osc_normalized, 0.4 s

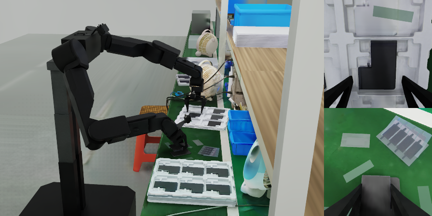R 495 -141 34, 53 30 -79, 48 -88 -2, 43. L 532 317 32, -4 -27 -96, -99 15 0, 78. Camera 579 -1760 805, -11 93 -34, 99 11 0

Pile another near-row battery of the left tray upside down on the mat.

[0.001, -0.012, -0.061, -0.001, 0.004, 0.001, 0.42, 0.007, 0.001, -0.059, 0.000, 0.000, 0.000, -0.55]
